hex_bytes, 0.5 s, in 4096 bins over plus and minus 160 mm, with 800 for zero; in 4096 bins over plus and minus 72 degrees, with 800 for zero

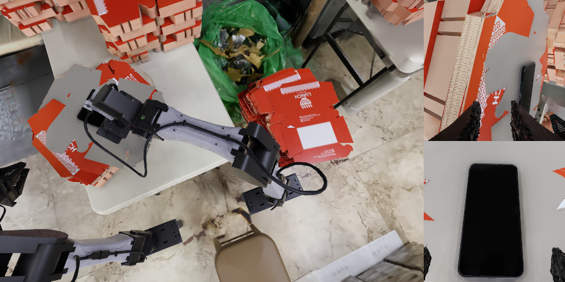R -300 631 252, -68 67 29, 38 -1 92, 93. L -542 638 97, 16 58 80, 19 -81 55, 26. Camera 984, 0 96 27, 100 0 0

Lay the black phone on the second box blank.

7FC7FC7F8800800800013800800800800800800B83
